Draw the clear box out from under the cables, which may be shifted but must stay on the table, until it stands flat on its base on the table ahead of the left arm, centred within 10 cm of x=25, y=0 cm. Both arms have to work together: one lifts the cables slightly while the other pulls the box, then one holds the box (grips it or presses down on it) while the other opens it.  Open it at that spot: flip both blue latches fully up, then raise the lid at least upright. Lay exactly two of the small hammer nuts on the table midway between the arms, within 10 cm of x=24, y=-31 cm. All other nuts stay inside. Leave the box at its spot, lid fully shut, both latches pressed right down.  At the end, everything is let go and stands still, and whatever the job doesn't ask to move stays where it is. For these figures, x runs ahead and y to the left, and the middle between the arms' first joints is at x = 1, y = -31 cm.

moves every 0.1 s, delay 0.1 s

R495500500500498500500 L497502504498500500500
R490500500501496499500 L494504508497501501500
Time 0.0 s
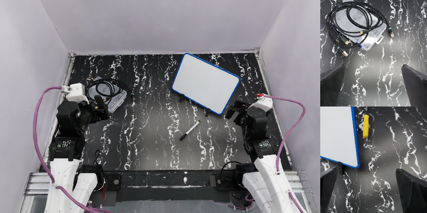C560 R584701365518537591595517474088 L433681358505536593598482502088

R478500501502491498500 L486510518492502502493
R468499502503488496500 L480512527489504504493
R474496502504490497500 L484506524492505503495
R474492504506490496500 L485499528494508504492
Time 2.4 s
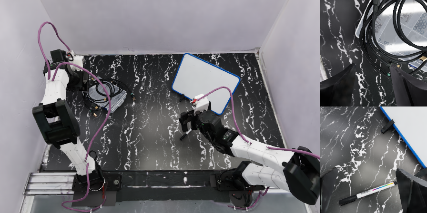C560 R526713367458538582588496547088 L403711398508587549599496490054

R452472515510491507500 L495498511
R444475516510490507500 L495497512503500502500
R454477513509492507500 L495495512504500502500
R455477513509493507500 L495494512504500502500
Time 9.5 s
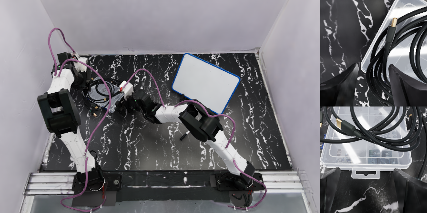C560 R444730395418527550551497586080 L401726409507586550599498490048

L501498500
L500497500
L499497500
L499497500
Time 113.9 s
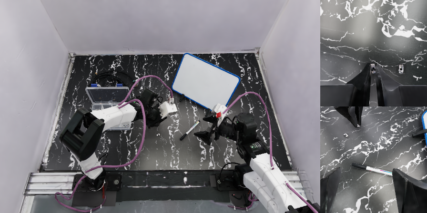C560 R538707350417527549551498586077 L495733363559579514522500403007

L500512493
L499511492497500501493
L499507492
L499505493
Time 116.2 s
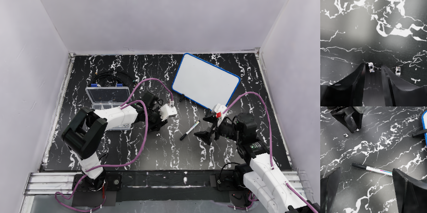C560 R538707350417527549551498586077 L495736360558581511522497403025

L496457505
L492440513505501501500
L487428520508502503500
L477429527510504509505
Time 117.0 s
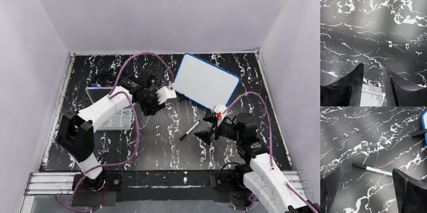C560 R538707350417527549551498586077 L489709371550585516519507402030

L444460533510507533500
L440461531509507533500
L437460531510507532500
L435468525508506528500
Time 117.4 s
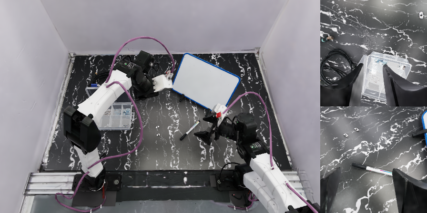C560 R538707350417527549551498586077 L476694383527593524509522403030

L435476520506505524500
L440484514504504520500
L443489512504504516514
L446492511504504513514
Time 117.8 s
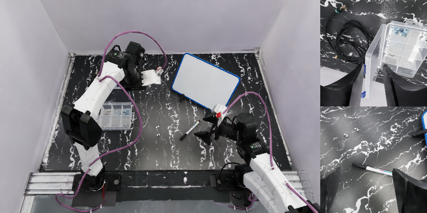C560 R538707350417527549551498586077 L460690388512596526503526403033

L448494509504503510510
L457494505504503508500
L464490504505503506500
L471485504507503505500
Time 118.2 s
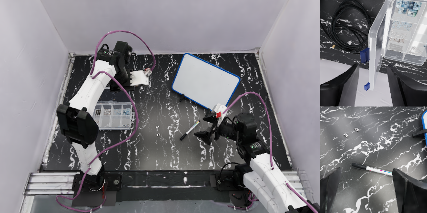C560 R538707350417527549551498586077 L448693390506597523501523403043

L474485505508502504500
L475487504507502504500
L478487504507501504500
L481487504507502503500
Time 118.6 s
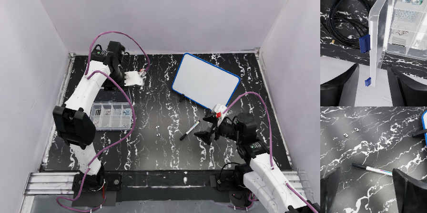C560 R538707350417527549551498586077 L442693390505597523499523403043

L485486503507501503500
L485486503507501503500
L485486503507501503500
L484487503507501503500
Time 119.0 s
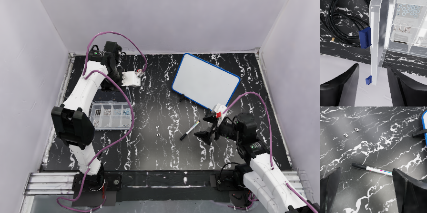C560 R538707350417527549551498586077 L440694391504597524498524403043

L484487503506501503500
L487486503506501502500
L490485502506501502500
L492485502506501502500
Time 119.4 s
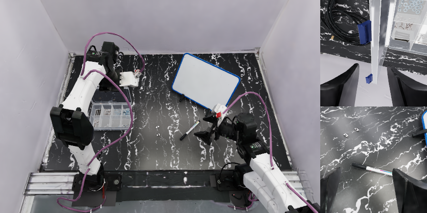C560 R538707350417527549551498586077 L437694391503597524498524403043

L493485502506500502500
L493485502506500502500
L493485501506500502500
L494486502506500502500
L494489502505500502500
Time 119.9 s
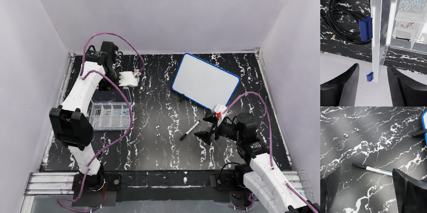C560 R538707350417527549551498586077 L437692391503597526498526403043

L496495502503500502500
L498501501
L499504501
L500505500
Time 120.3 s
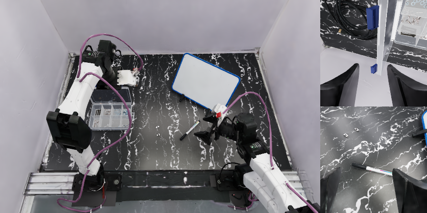C560 R538707350417527549551498586077 L436690391502595530497530405043

L501504500
L501504500
L501502500
L501502500
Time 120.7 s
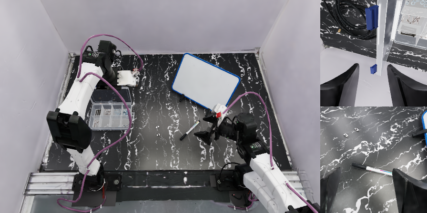C560 R538707350417527549551498586077 L435690391501595530497530405043

L501502500
L501502500
L501502500
L501502500
L501502500
L501502500
L501502500
L501502500
L501502500
L501506500
L501511499
L501521499
L501527499
L502524500503500499495
L502517501505500498495
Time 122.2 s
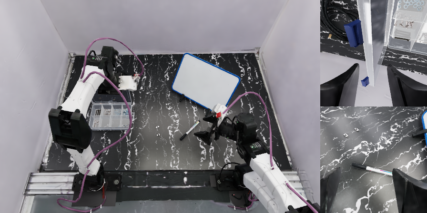C560 R538707350417527549551498586077 L435699389500597524497524403043

R496501502500499500500 L503502496509500498500
R491501504500498499500 L504491489512500498500
R478501509500495498490 L504486479516500498500
R467501514500493496490 L504484474519500498500
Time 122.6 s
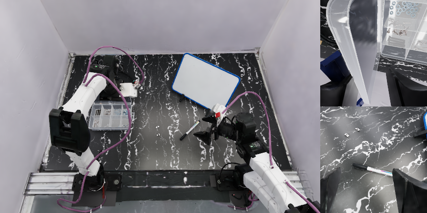C560 R536708349416528547549499587076 L435707386500597525496525403039

R459496521502493496481 L504489475521499498500
R457489527504494496488 L503493480522498498500
R458485529506495497491 L502496485522497498500
R457483530507494498488 L502499488523497498487
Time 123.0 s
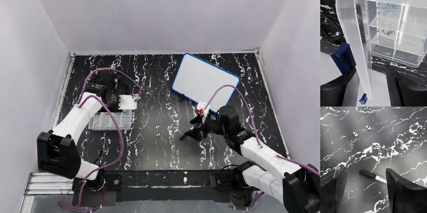C560 R523713352414538534538503592056 L436708374502592539494539408039

R456486529507494498488 L502500489524497498487
R455490527506493497491 L501500490525497498490
R455492525505492497487 L501501492525497498500
R455491524505491497488 L501502495526496497500
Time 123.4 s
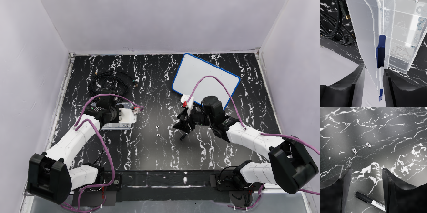C560 R511712358413541528531502595043 L436713366502586551493551414026

R455493523505491496491 L501503496525496497500
R456496521503491495488 L501503497523496497500
R456499519502491494488 L501501498521496496500
R458502518501491493491 L501500499520495496500
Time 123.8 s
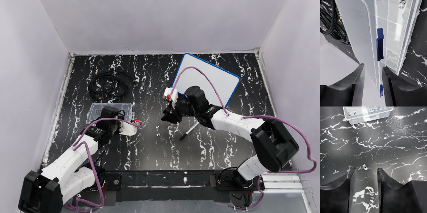C560 R496711365412543520522499598026 L436720361502577564492564423026

R473503511500493494500 L501495503516495496500
R473505509500493494488 L501494503513496496500
R472505508499492494488 L501492503511496496500
R465504510499491494492 L501495501510496496500
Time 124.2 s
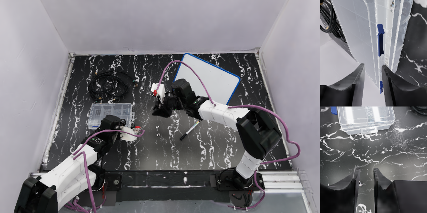C560 R486711370413547515515498599014 L436724359502571570492570429026

R470504507499492495500 L501495501509496496500
R477505503498492495500 L501495501507496496500
R482504500498493495500 L500494500507496496500
R482502501498493496500 L501494500506497497500
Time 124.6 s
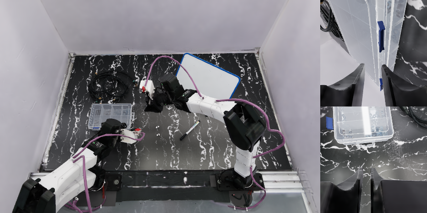C560 R476712375414551509509498600010 L436725357502569572493572431026

R484502499499493497500 L500494500506497497500
R487503497498493497500 L500494500505497497500
R489503497498494497500 L499495500504497497500
R489502497498494498490 L500496499503497497500
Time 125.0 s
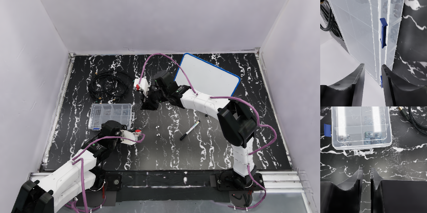C560 R473713377415553506506498600010 L436725356502568573493573432026

R489502496499495498490 L500497497502497497500
R489501496499495498495 L499499496501497498500
R491501496499495499500 L498500495501497498500
R493500496499496499500 L497500496501497499500
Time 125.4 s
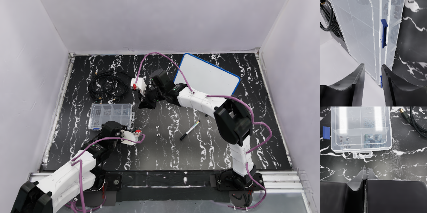C560 R470713377416554504504498600000 L437725356503568573494573432026

R496500495499496499500 L497500497501497499500
R497500495499497499500 L498499498502497499500
R497499495499497500500 L498498499502497499500
R497499495500497500500 L498498499502497499500
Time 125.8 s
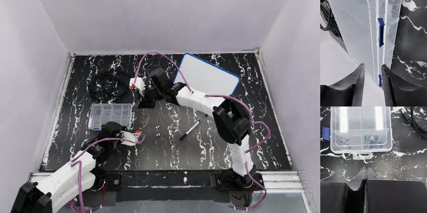C560 R469714377416555503503499600000 L437726355503568573494573432026

R497499496500497500500 L498497500502497498500
R497499497 L498497500502497498500
R498500498 L499498500
hold
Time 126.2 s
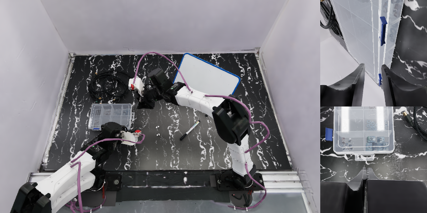C560 R469713376416555501501499600000 L436725355502567574496574433026

hold
hold
hold
R496502501500499499500 L501499499498501501500
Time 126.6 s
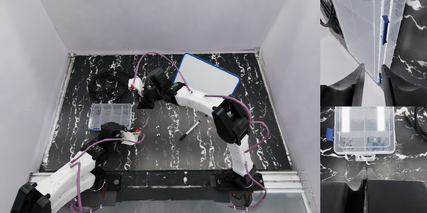C560 R468713376416555501500499600000 L436725355502567575497575433026

R492503501500498499500 L502497498496501501500
R478507501500494496500 L507493495492501501500
R467510500500491494500 L512486494489500500500
R459512500500488493500 L521481498487500498500
R460517497499488491500 L525483500487499498500
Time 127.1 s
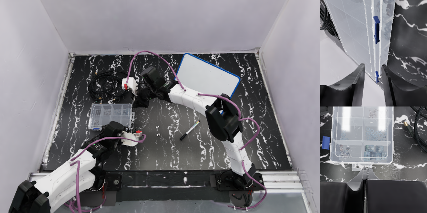C560 R458714378418556496493497600000 L439723353502573569495569427026

R473518495498490490500 L521491498487499499500
R483522495498492491500 L525496498486499499500
R490526494497494491500 L530495499486498498500
R495529495498496493500 L531495502489498497493
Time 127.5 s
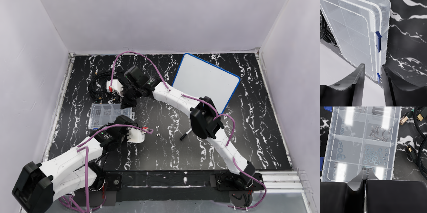C560 R448719378421561489483497599000 L445723353500581558494558419026

R498532496498498495500 L527499501490499497493
R506536494498499496500 L514504499494499497475
R509534496 L508505499496499497480
R509529497 L507502501498500497488
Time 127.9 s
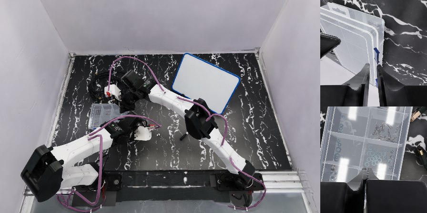C560 R446726377424563485480499598000 L451724353499586551495551414006

R512533497499501497500 L507501502499500497500
R515538497498502495500 L507500502499501497500
R517542496497502493500 L507499502499501497500
R519545496496503491500 L507499502500501497500
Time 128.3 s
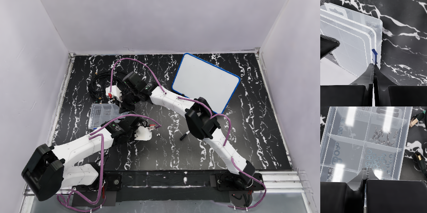C560 R445726377419557485478494597000 L451724352499586550496550414000

R521548496496503490500 L506499502
R522550496495504488500 L506498503
R524553495495504487500 L505498503
R525555495494505486500 L504498503
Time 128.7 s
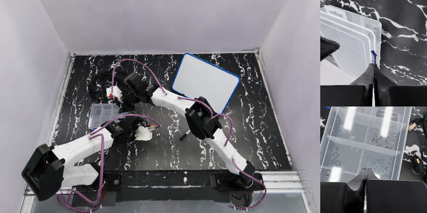C560 R444726377418555485477492597000 L452725352500587550497550413000

R527558494494505486500 L503497503
R527558494493505485500 L502496503
R527558494493505484500 L501497502
R528558494492505483500 L501497502
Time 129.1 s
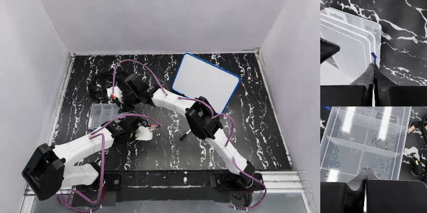C560 R444726377416553485477490597000 L452725353501587550497550413000

R528558494492505483500 L501497501
R528558494492505483500 L500498501
R527558493492505483500
R527558493492505483500
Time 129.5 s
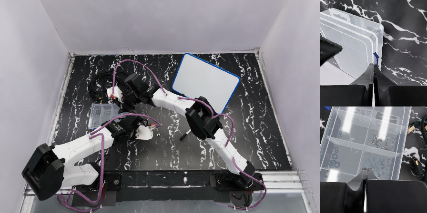C560 R444726377416553485477490597000 L453724353502586550497550414000

R527558493492505483500
R528558493492505483500
R528558494492505483500 L499502499499500501500
R528558494492505483500 L499504499497500501500
R528558494492505483500 L499509499495500501500
R528558493492505483500 L499512498494500501500
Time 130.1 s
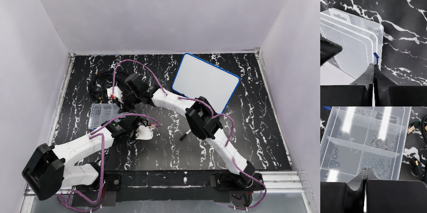C560 R444726377416552485477490597000 L453724353502587550497550413000

R527558493492505483500 L499511498495501500500
R528558493492505482500 L499510498495500500500
R528558493492505482500 L498512498494500500500
R528558493492505482500 L498514498493500500500
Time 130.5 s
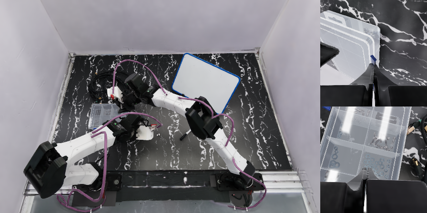C560 R444726377416552485477490597000 L453726353501588547497547412000

R528558494492505482500 L498515499493500500500
R528558494492505482500 L499513497493501500500
R528558494492505482500 L500510498495501500500
R528558494492505482500 L499507498497501500500
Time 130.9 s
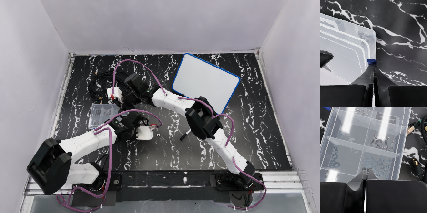C560 R444726377416552485477489597000 L453729353501590543497543410000

R528558494492505482500 L499505498
R528558494491505482500 L499504499
R528558494492505482500 L499504499
R528558493492505482500 L499504499
R528558493491505482500 L499504499
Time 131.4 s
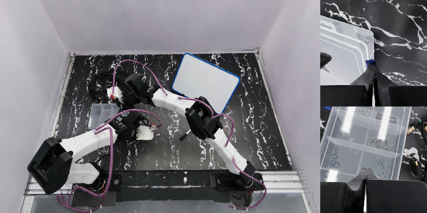C560 R444726377416552485477489597000 L453729352501591542497542409000

R528558494491506482500 L499504499
R528558494491506482500 L499503499
R528558493492505482500 L499503499
R528558493491505482500 L499502499
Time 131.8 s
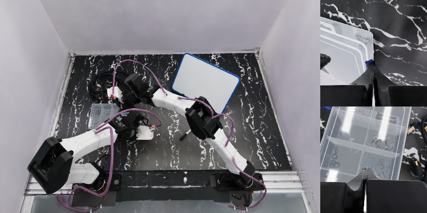C560 R444726377416552485477489597000 L453730352502591541497541409000

R528558494491505482500 L498502499
R528558494491505482500 L498502499
R528558493492505482500 L498502499
R528558493492505482500 L498501499
R528558493491505482500 L498501499
R528558494491506482500 L498501499
R528558493491505482500 L499501499
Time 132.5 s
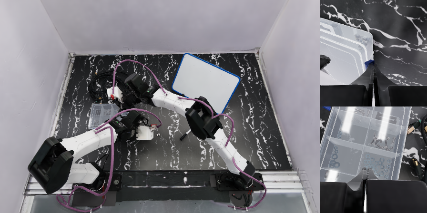C560 R444726377416552485477489597000 L453730352502591541497541409000

R528558493491505482500
R528558493491505482500
R528558493491505482500
R528558493492505482500 L500501502
R528558493491505482500 L500503504
R528558493491505482500 L500503505
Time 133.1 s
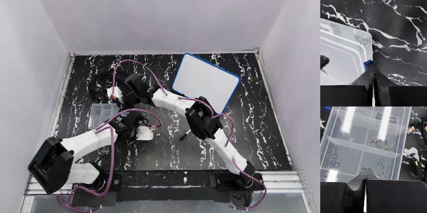C560 R444726377416552485477489597000 L453731352502591541497541409000

R528558493491506482500 L500503507
R528558493491505482500 L501503509
R528558493491505482500 L502502508
R528558494491506482500 L502500507
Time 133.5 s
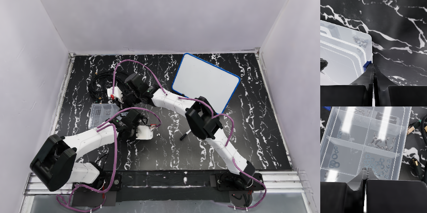C560 R444726377416552485477489597000 L452732353501592539497539408000

R528558493491505482500 L503498505
R528558493491505482500 L503497505
R528558493491506482500 L503497505
R528558493491505482500 L503497505
R528558493491505482500 L503497505
R528558493491506482500 L503497505
R528558493491505482500 L503497505
R528558493491505482500 L503497505
R528558494491506482500 L503497505
R528558493491505482500 L503497505
R528558493491505482500 L503497505
R528558493491506482500 L503497505
R528558493491506482500 L503497505
R528558493491506482500 L502498504
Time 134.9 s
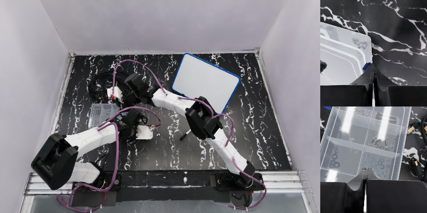C560 R444726377416552486477489597000 L452733354501592539497539408000

R528558493491505482500 L502498503
R528557492491505483500 L501498502
R527557492491505483500 L501498502
R527557491491505483500 L501498502
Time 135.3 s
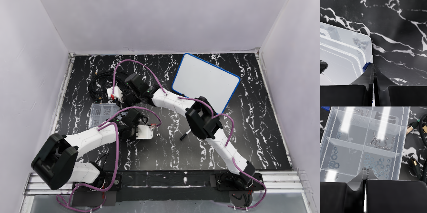C560 R444726377416552486477488597000 L453732354502592540497540408000

R527557491491505482500
R527557491491505482500
R528557491490505482500
R528557491490505482500
R528557491490505482500 L500500497498500500500
R528557491490505482500 L500502492497500500500
R528557491490505482500 L499503486494500500500
R528557491490505482500 L499505480491500500500
R527557490490505482500 L496497479490500500500
R527557490490505482500 L493490479490500500500
R527557490490505482500 L485478480491499501500
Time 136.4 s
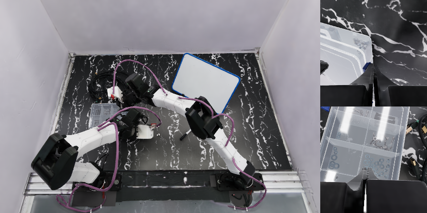C560 R444726378416552486477488597000 L453731355503592540497540408000

R528557491490505482500 L478469480492500502500
R528557491490505482500 L464473481494499503500
R528557491490505482500 L456481481495500504500
R528557491490505482500 L447497477495500506500
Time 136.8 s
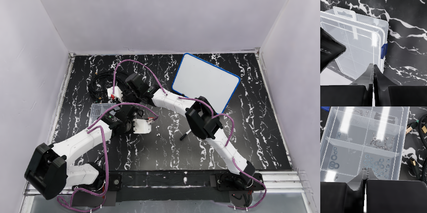C560 R444726378416552486477488597000 L448719358505588547501547412000

R528557491490505482500 L447508476494502507500
R527557490490505482500 L461519473491503506500
R527557490490505482500 L468522474490505505500
R527557490490505482500 L476522477491506503500
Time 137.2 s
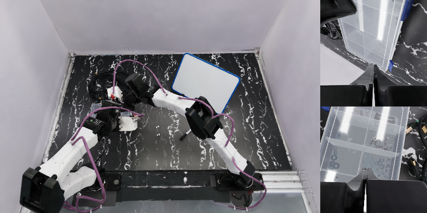C560 R444726378416552486477488597000 L434716358500585553501553415000

R528557491490505482500 L477521479492505501500
R528557491490505482500 L482520480493504500500
R528557491490505482500 L489521481492505500500
R528557491490505482500 L493524481491505499500
